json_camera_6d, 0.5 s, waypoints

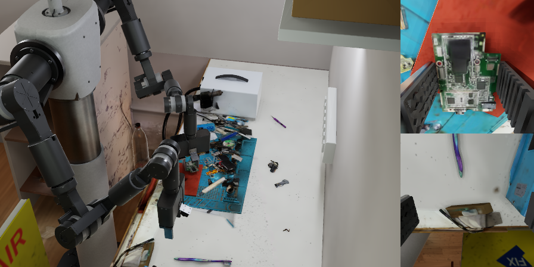R -81 267 1569, 0 80 60, -22 59 -78, 80. L -36 120 2027, 0 80 59, -93 22 -29, 45. Camera 1327, 0 -80 -59
{"right": {"position": [-0.081, 0.267, 1.569], "rotation": [0.975, 0.133, -0.179, -0.223, 0.589, -0.777], "gripper": 0.080}, "left": {"position": [-0.036, 0.120, 2.027], "rotation": [0.364, 0.553, -0.749, -0.931, 0.215, -0.293], "gripper": 0.045}}

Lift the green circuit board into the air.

{"right": {"position": [-0.081, 0.267, 1.570], "rotation": [0.975, 0.133, -0.179, -0.223, 0.589, -0.777], "gripper": 0.080}, "left": {"position": [-0.035, 0.076, 1.995], "rotation": [0.366, 0.551, -0.750, -0.931, 0.217, -0.294], "gripper": 0.039}}
